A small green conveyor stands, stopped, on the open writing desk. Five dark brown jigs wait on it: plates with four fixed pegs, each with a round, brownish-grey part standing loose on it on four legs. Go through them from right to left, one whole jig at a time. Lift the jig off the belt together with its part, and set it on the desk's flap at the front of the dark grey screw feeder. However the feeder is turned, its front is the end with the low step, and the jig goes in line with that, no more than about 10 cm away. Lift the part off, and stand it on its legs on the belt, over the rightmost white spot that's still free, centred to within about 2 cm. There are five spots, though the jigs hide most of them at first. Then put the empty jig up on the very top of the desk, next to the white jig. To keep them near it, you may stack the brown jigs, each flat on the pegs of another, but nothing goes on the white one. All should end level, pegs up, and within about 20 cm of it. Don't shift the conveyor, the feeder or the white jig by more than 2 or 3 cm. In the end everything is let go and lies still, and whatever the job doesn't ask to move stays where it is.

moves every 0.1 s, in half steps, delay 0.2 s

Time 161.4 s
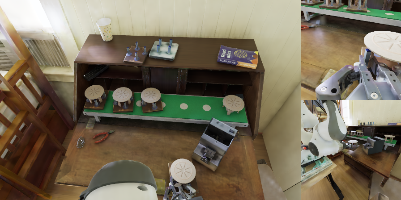C551 R514718316479530593597497523017e487585253

R534530502514500501490
R524526509514498501490
R521522512514498501490
R516516512514498501490
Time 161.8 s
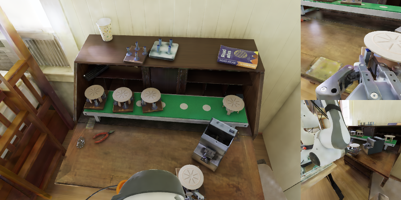C551 R522725313479529593597497522017e497592251

R507512511514498501490
R495510509513498500490
R488506508512498502490
R487504507512500502490
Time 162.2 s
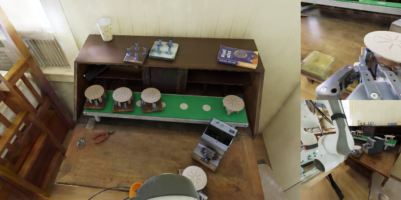C551 R526730313478528593597497524017e503597251

R485498509512500502490
R485496509512500502490
R487496507510500500490
R485498506510502500490
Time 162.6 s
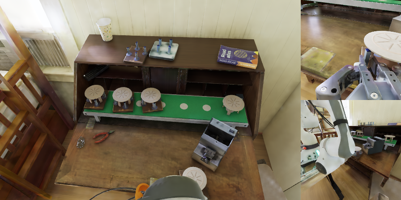C551 R526733313478527593597497524017e506600251

R485500506510502500490
R485500506510502500490
R485500506509502502490
R485500506509502502490
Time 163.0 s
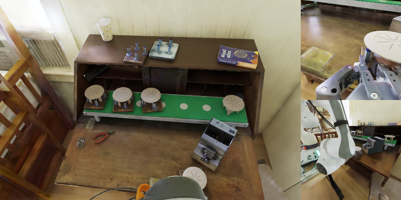C551 R526733314477527594597496525017e506600251

R485500506509502502490
R485498506509502502490
R485498506509502502490
R485498506507502501490
